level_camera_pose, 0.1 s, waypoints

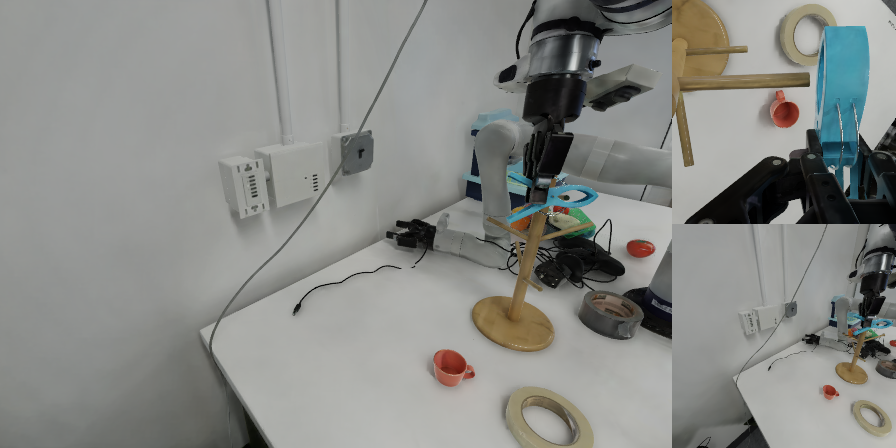R 302 202 475, -13 93 -33, -25 -35 -90, 24. Camera 547, -2 45 89, 100 4 0
R576550369487593467475465410024

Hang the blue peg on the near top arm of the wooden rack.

R576552371487594468475466409000
